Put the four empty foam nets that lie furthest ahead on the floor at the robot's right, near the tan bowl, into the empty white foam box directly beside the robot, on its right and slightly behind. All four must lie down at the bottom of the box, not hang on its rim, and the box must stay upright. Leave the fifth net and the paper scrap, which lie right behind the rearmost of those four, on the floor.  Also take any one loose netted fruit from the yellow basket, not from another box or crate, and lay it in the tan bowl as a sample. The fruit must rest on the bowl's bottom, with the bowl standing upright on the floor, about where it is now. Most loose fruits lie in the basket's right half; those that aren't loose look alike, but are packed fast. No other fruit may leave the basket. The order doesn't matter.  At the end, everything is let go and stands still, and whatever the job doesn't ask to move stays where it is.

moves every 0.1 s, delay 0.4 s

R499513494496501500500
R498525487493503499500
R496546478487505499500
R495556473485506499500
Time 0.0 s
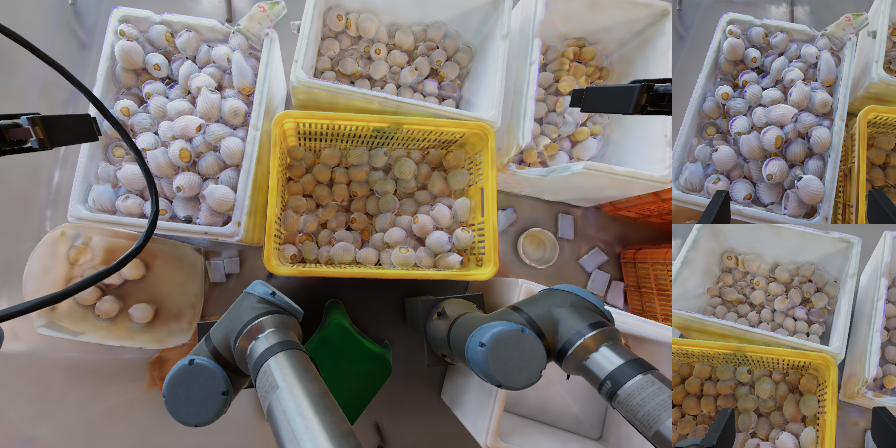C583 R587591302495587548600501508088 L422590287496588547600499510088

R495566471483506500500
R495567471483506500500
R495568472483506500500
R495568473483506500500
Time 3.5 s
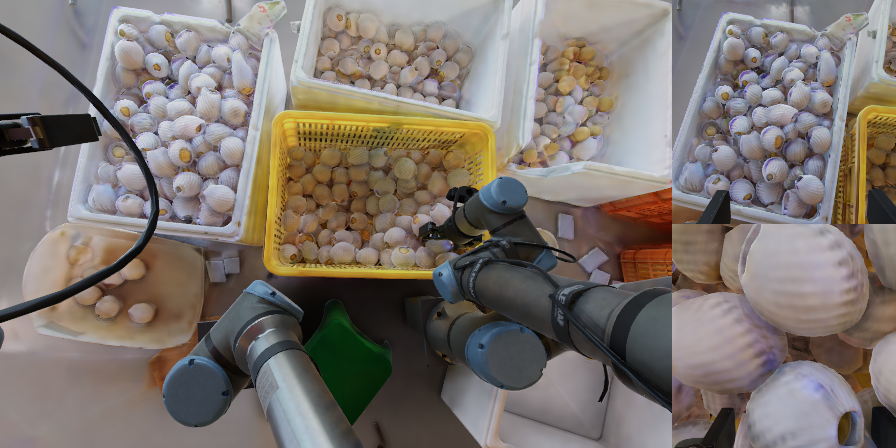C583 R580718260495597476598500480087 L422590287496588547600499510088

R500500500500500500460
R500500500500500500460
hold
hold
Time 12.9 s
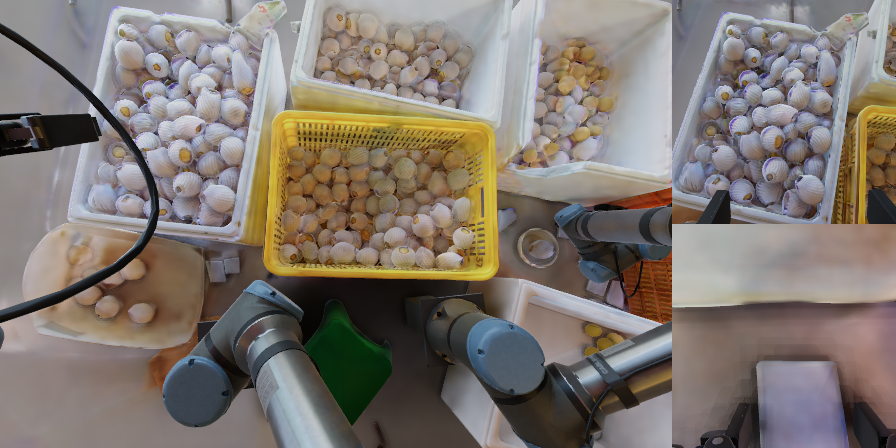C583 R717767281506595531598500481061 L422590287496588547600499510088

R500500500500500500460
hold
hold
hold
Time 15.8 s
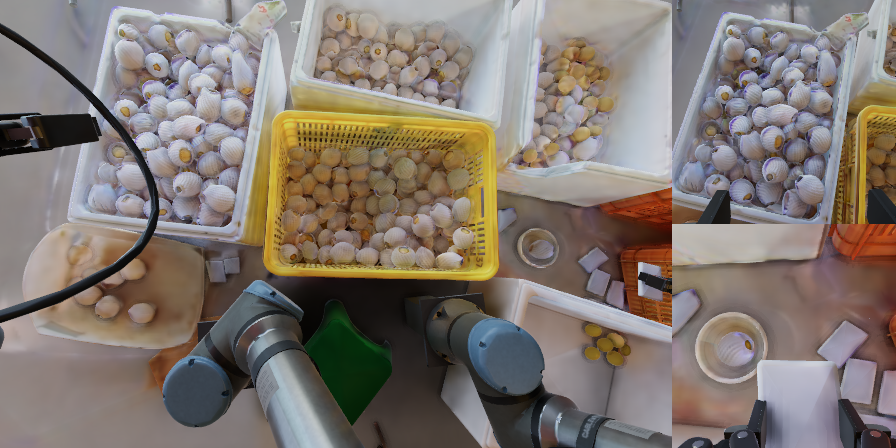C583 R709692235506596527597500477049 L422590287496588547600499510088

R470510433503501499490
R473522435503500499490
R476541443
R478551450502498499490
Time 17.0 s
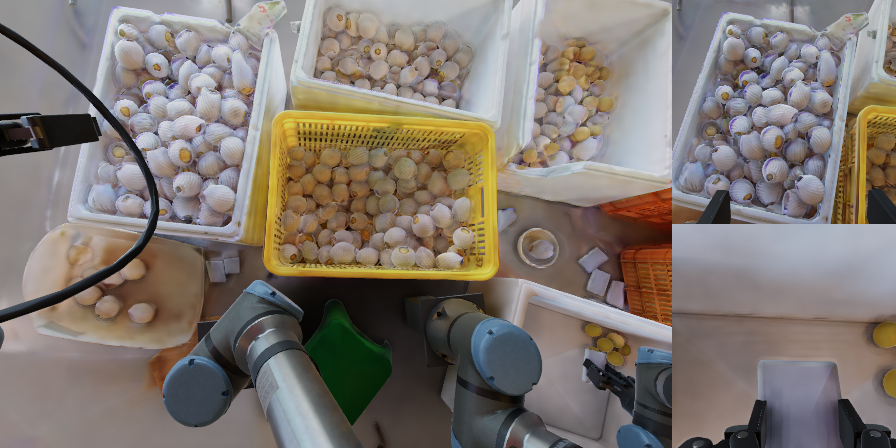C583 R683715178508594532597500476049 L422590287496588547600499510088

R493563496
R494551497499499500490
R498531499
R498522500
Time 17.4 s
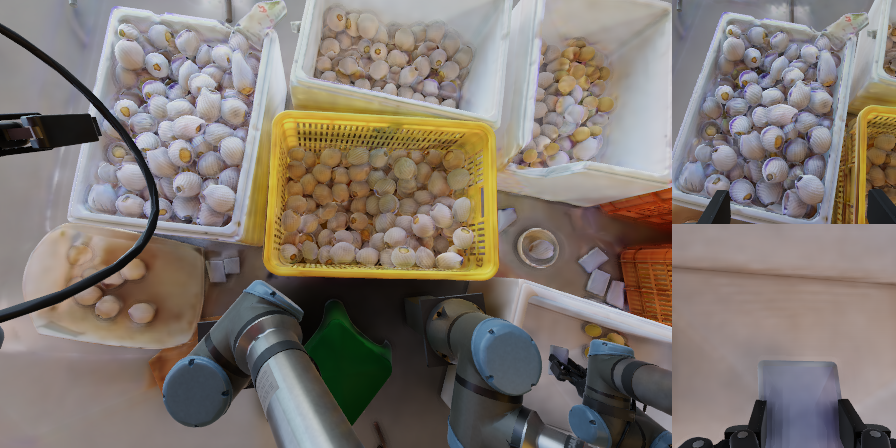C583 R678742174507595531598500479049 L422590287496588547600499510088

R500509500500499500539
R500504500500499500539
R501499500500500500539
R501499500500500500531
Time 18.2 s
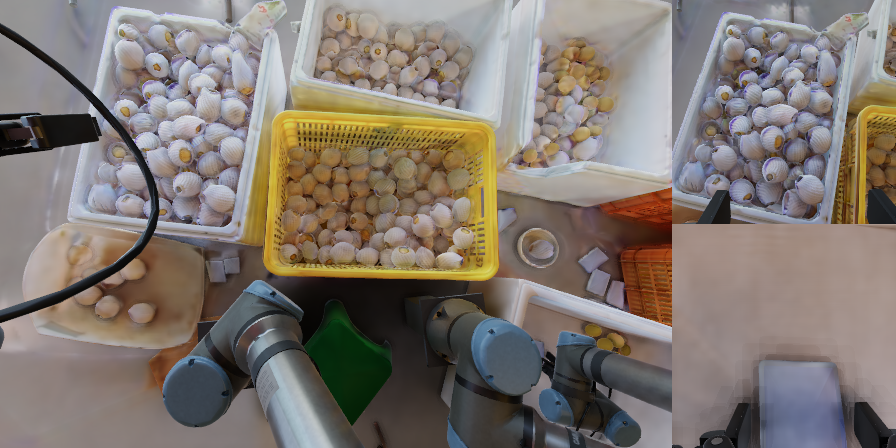C583 R676761173506595530598500481077 L422590287496588547600499510088

hold
hold
hold
hold
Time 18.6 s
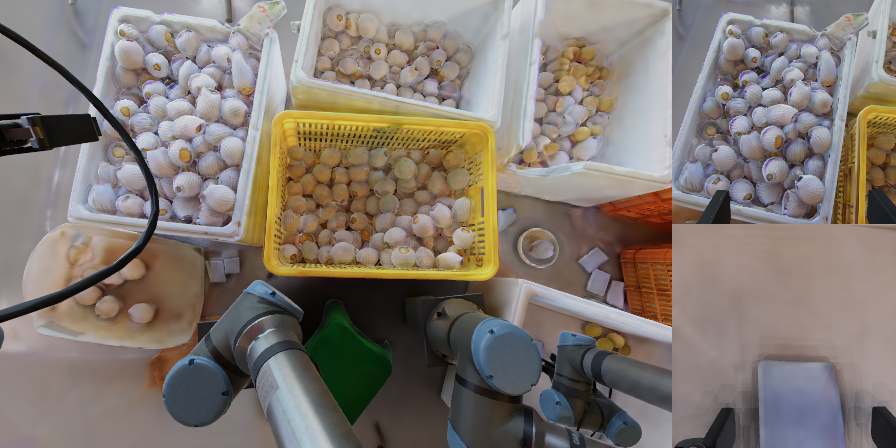C583 R676761173506595530598500481088 L422590287496588547600499510088

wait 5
R500489500500499500500
R501478500500498500500
R506455500500491499500
R510442501499486499500
R517429501499478499500
R520427502499474499500
R524426504499468499500
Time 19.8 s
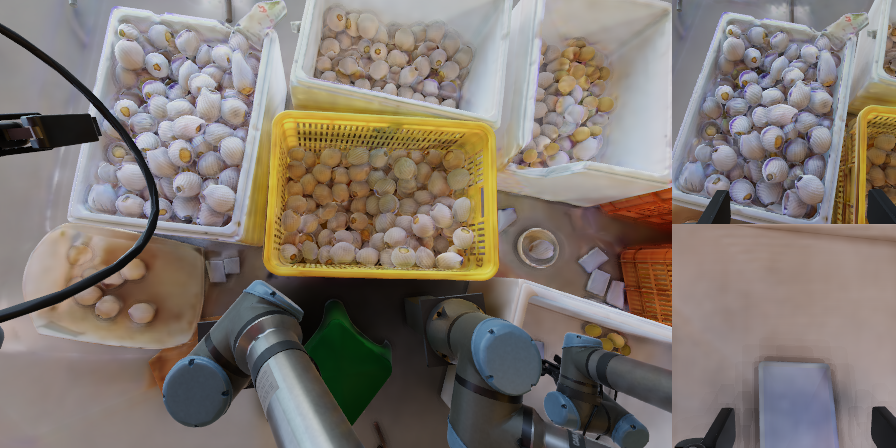C583 R677756173505595530599500483088 L422590287496588547600499510088

R526426506499466499500
R528429510499463499500
R529429513499460499500
R529436519499457499500
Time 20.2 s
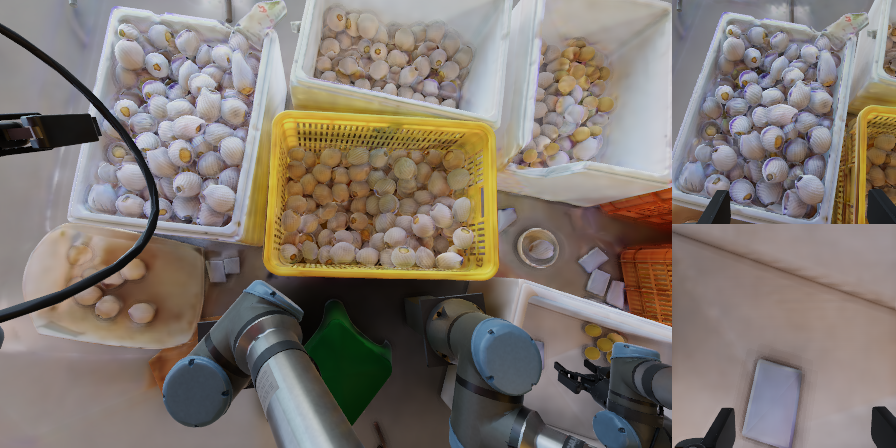C583 R683731174498595530599499510088 L422590287496588547600499510088

R529442523499456499500
R529454529499457499500
R530461533499457499500
R531473540499456500500
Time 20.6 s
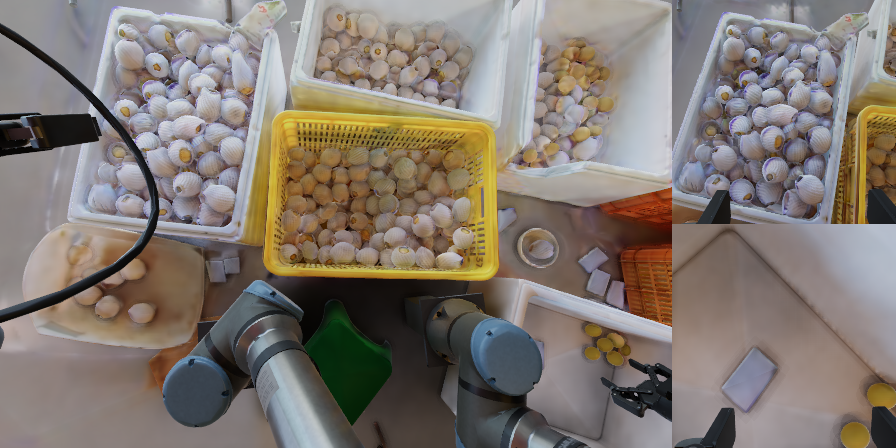C583 R693705178486596525583498555088 L422590287496588547600499510088

R532480544499455500500
R532492549498455500500
R532499551498456500500
R533511553498456500500
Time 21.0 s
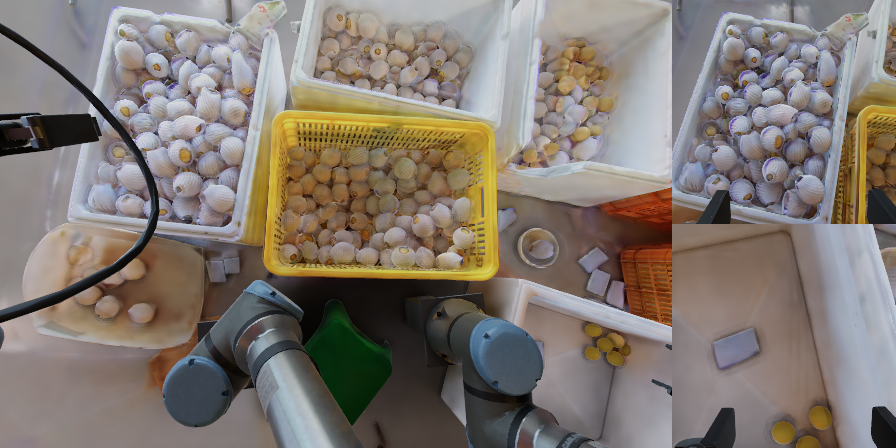C583 R704688188476596513542499591088 L422590287496588547600499510088

R535519553499456500500
R535535549499457499500
R535545546500457499500
R531561534500461499500
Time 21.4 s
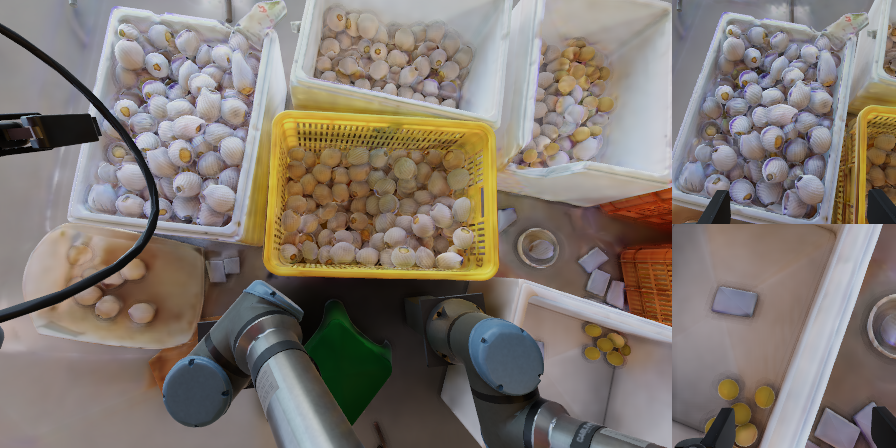C583 R716684206474596496487501599088 L422590287496588547600499510088

R527568524501466499500
R521576509502473499500
R518577503503477499500
R513579495502483500500
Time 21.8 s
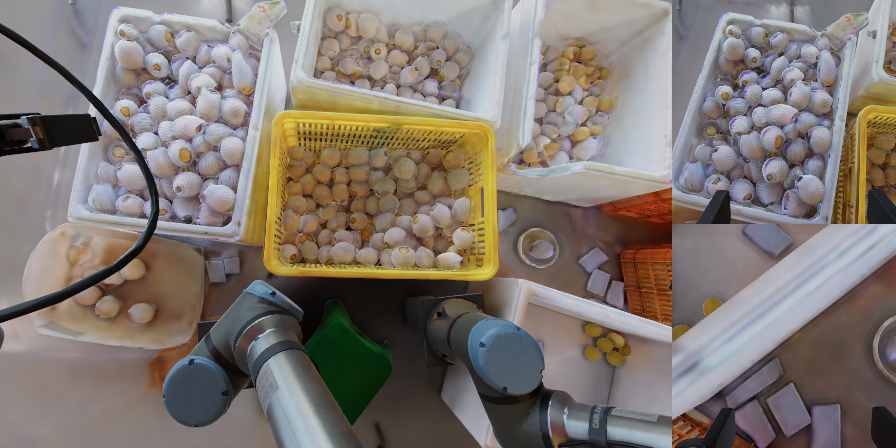C583 R729697224481597483438502578088 L422590287496588547600499510088

R509580492502486500500
R506567492501491501500
R503555494501494501500
R501530497
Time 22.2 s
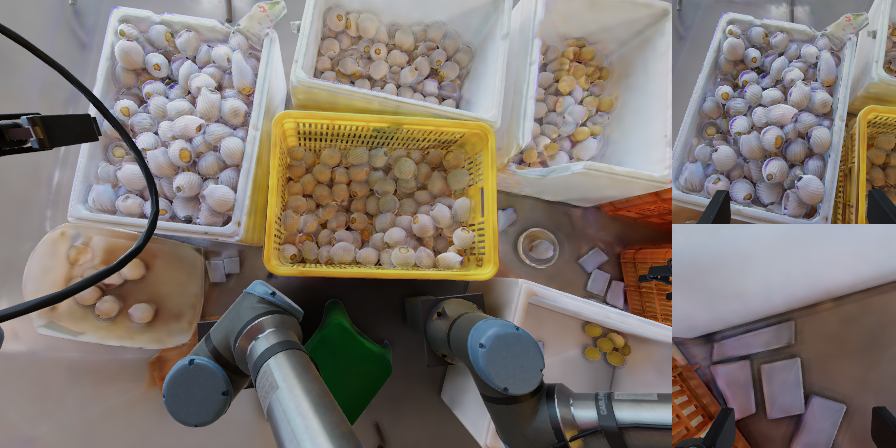C583 R737722228490598480415501552088 L422590287496588547600499510088

R499515498
R499502499
R499502499
R499502499
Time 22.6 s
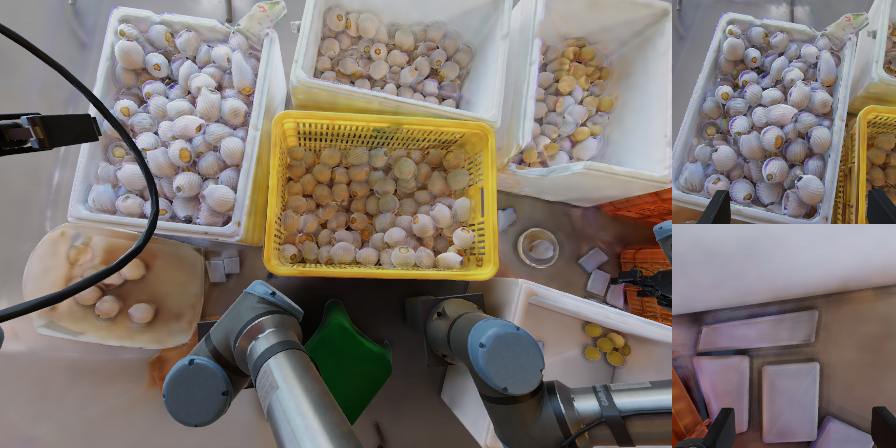C583 R739745226491598481409500542088 L422590287496588547600499510088

hold
hold
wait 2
R500514500
R499527500
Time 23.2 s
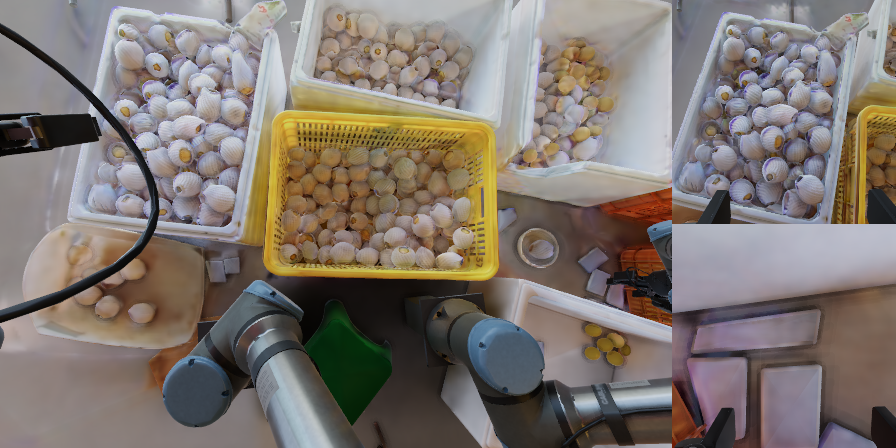C583 R739747226491598481409500542088 L422590287496588547600499510088

R499542499
R500545499
R500539500
R501528500500499499500
R501516501
R501512501
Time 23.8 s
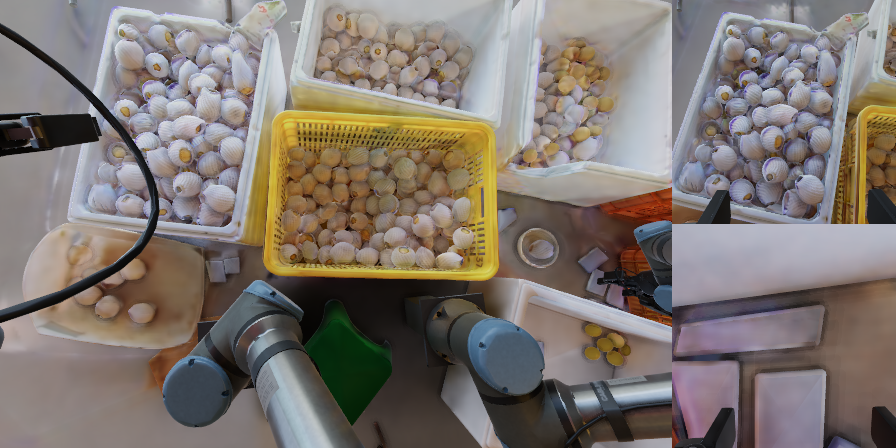C583 R738757225491598481409500542088 L422590287496588547600499510088

R501505501500500500460
R501502501500500500460
R501499501500500500460
R501500500500500500460
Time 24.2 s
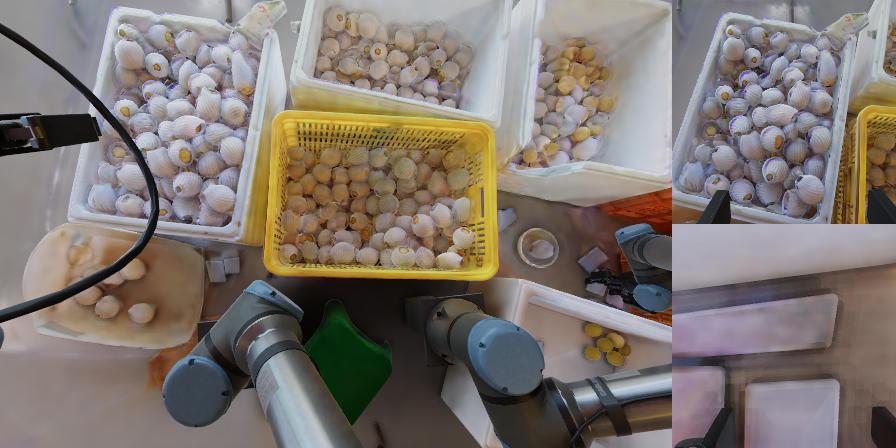C583 R738767225492598481409500541088 L422590287496588547600499510088

R500500500500500500460
R501500500500500500460
R500500500500500500460
hold
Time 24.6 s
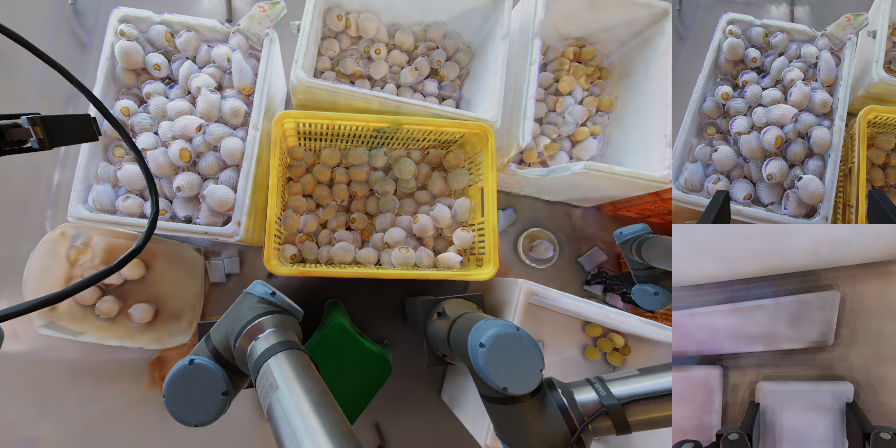C583 R739768225492598481409500541057 L422590287496588547600499510088

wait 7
R499489501500501500490
R499478502
R497455506500506500490
R497441510500510499490
R494428512499516499490
R493425512499517499490
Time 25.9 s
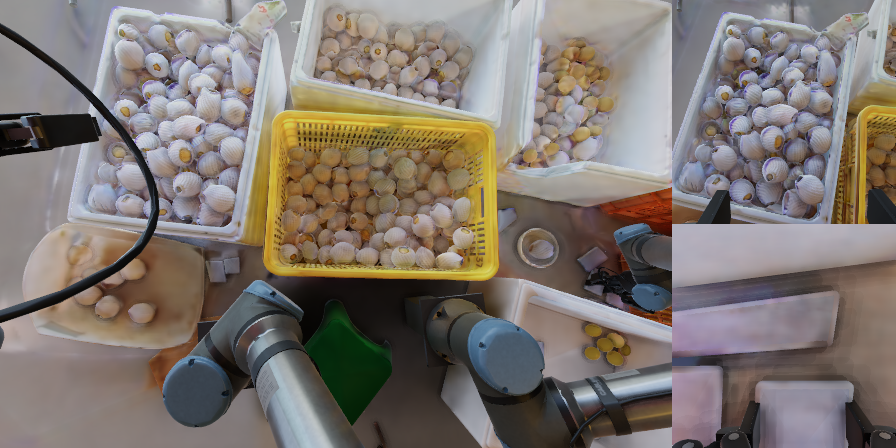C583 R738766225491598481409500542057 L422590287496588547600499510088

R491422511498520500490
R489423509499521500490
R488423505498524500490
R487423501499525500490
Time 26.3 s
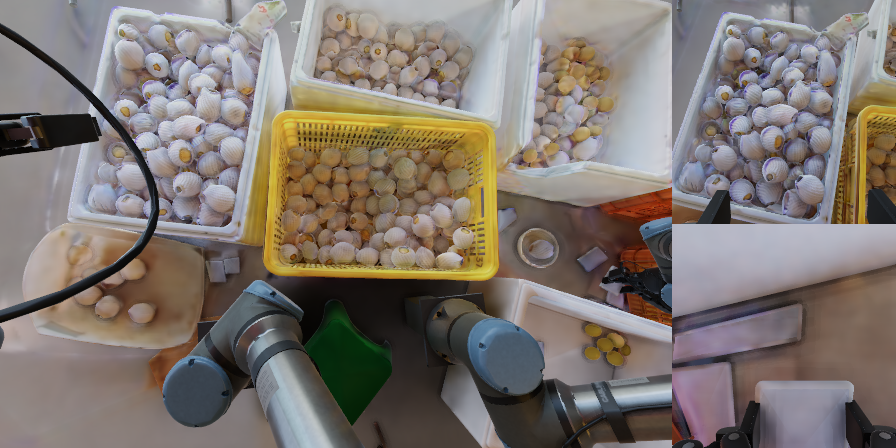C583 R736746228489598481416501554057 L422590287496588547600499510088

R486424492498528500490
R486425485499529500490
R483432470499532501490
R481438461501534501490
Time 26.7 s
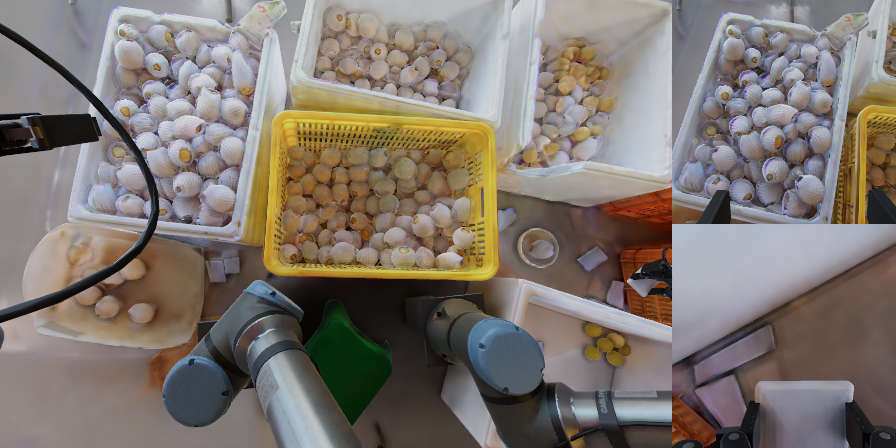C583 R732719231484597483434502575056 L422590287496588547600499510088

R478453447501537501490
R476464440501538501490
R473484433501539501490
R472496433501539500490
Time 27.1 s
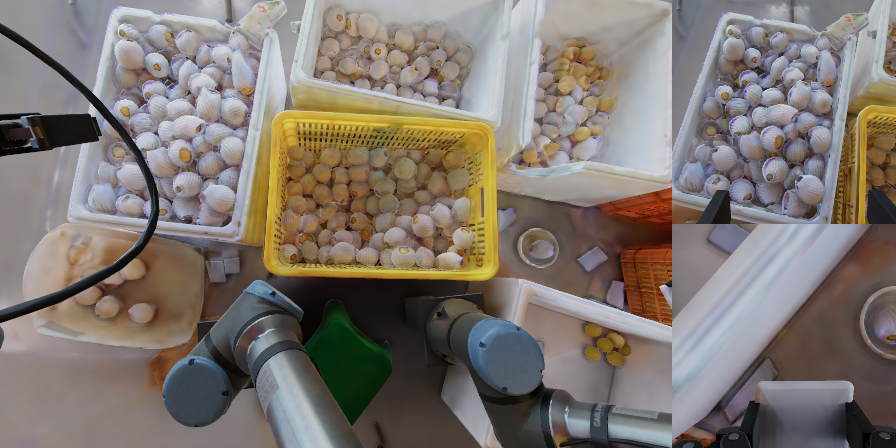C583 R726694224477597489466503594056 L422590287496588547600499510088

R471516436501538499490
R471527439501538499490
R472541446501537499490
R473548450500537499490
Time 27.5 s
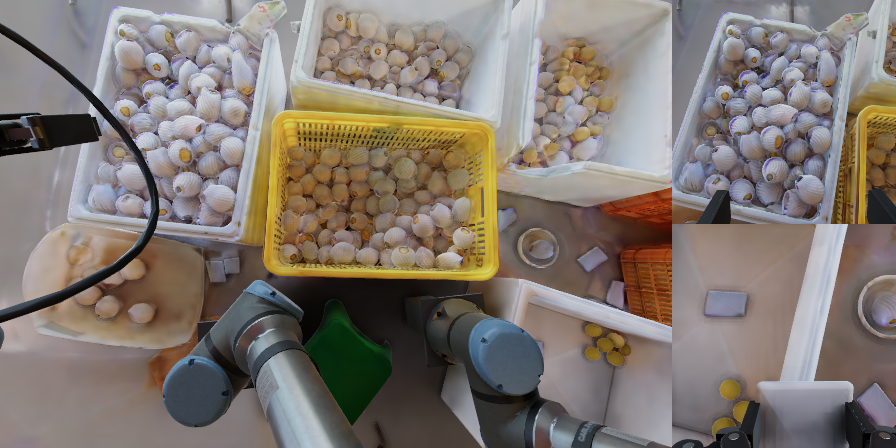C583 R717683202473596502513502599056 L422590287496588547600499510088

R476557457499537499490
R478561461499538499490
R483566469499538499490
R485569473499538499490
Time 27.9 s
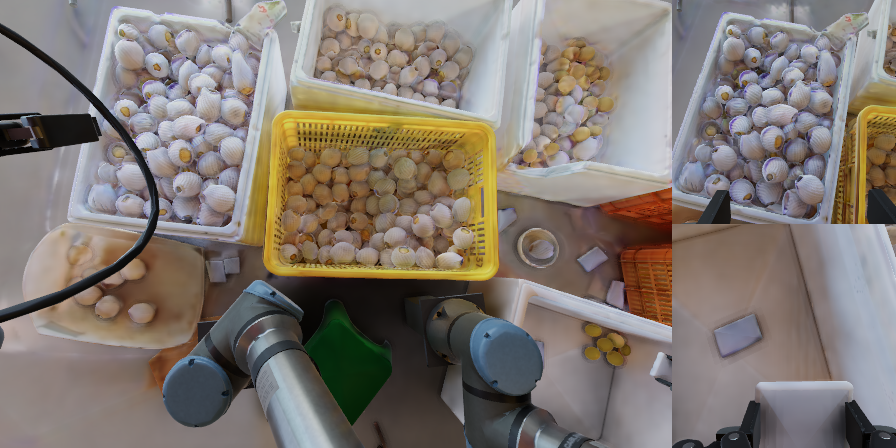C583 R706694180479597515557500582056 L422590287496588547600499510088

R489572479498538500490
R490573481498538500490
R494574487498535500490
R495574489499532500490
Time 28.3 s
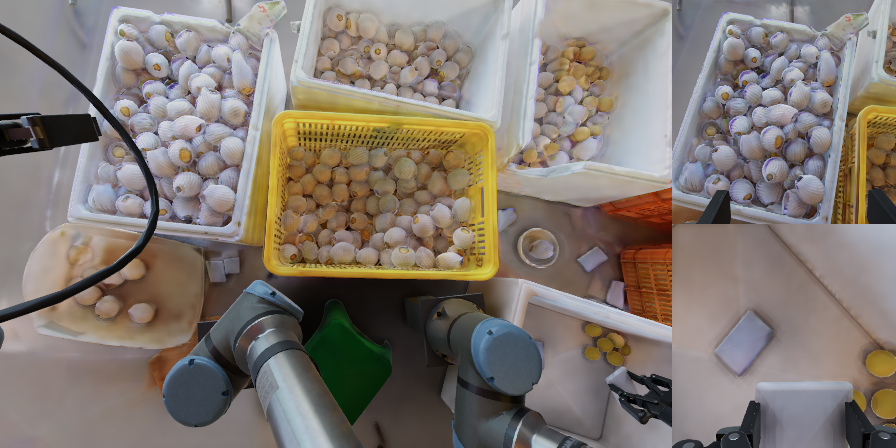C583 R699716167489597521588500547056 L422590287496588547600499510088

R497562494499523500490
R499550496500516500490
R501530499500507500490
R501521499500504500490
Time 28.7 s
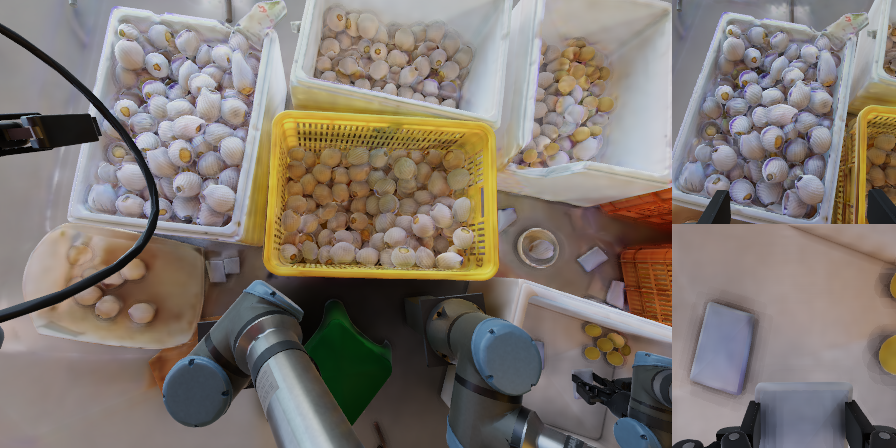C583 R696743161500598521600500503056 L422590287496588547600499510088

R501509499500501500532
R501504499500500500532
R501500499500500500532
R500500500500500500524
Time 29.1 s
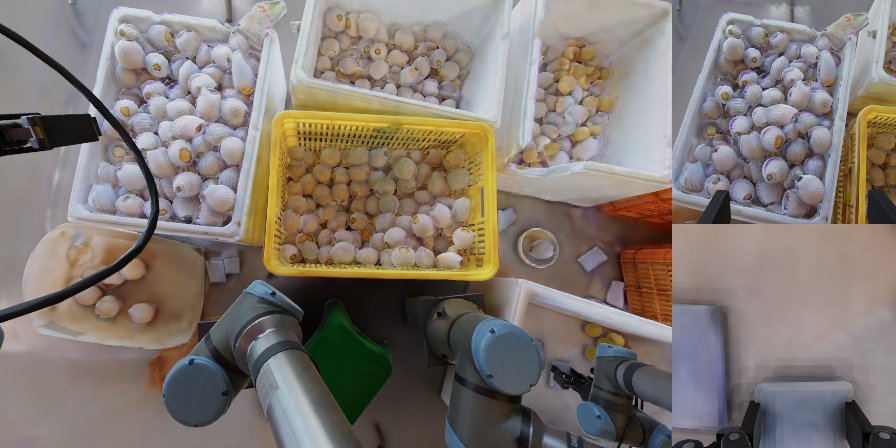C583 R695760160503598521599500484056 L422590287496588547600499510088

R501499500500500500510
hold
hold
hold
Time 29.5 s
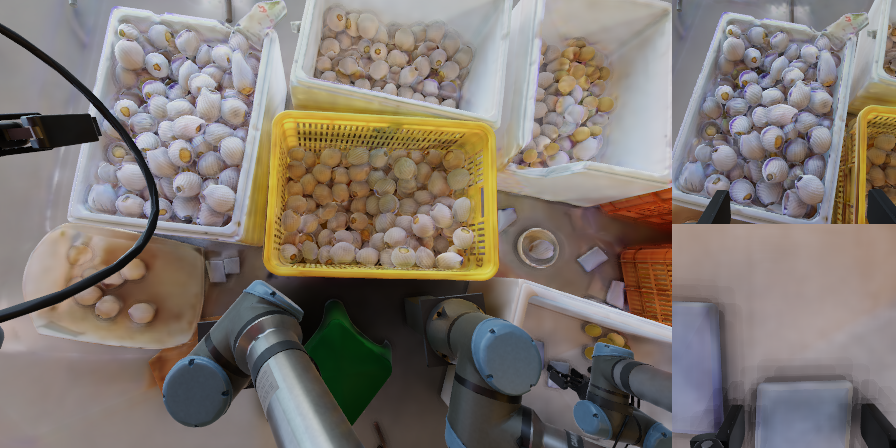C583 R695761160503598521599500483083 L422590287496588547600499510088

hold
hold
hold
hold
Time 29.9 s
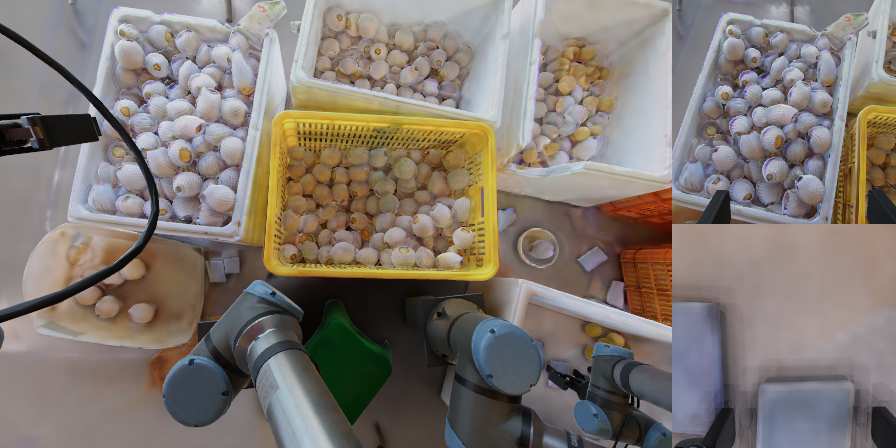C583 R695761160503598521599501484088 L422590287496588547600499510088

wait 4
R499490501
R499479502
R494458507500497500500
R490445512500495499500
R485433520501492499500
R484431524501491499500
R482431529502488499500
R481433531501487499500
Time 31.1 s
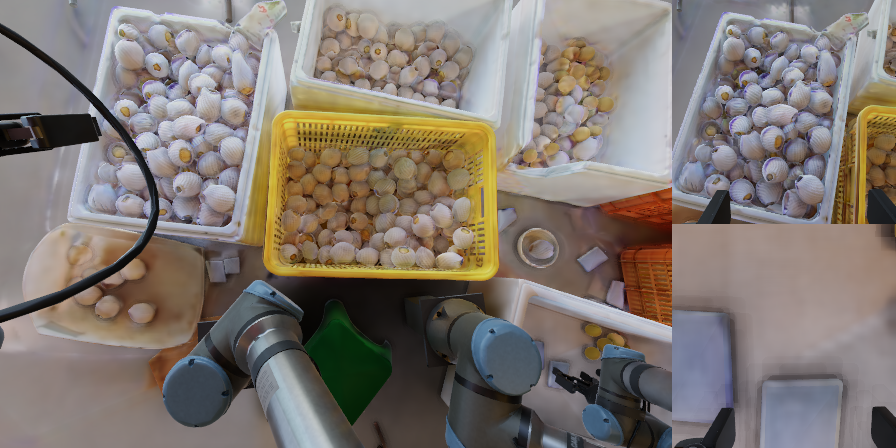C583 R695751161503598521599500485088 L422590287496588547600499510088

R481435536502486499500
R482436538501486499500
R483440543501484499500
R483442546501482500500
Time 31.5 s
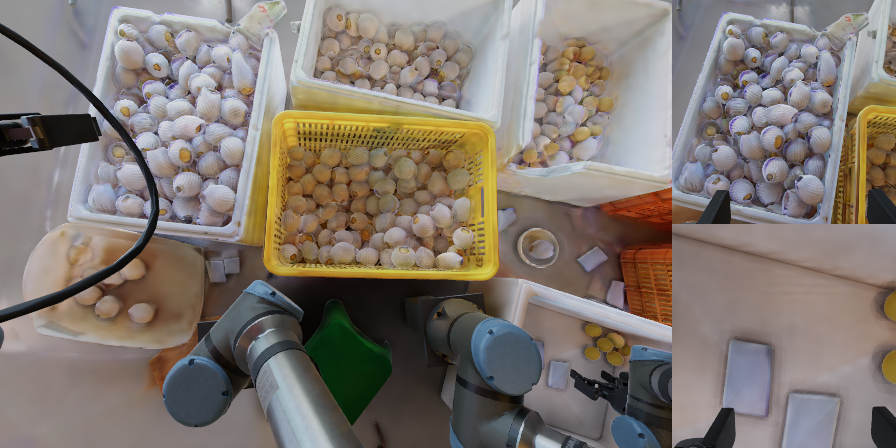C583 R689727170502597523600498498088 L422590287496588547600499510088

R485448554501479500500
R485452557501478501500
R487464565500474501500
R487471568500472501500
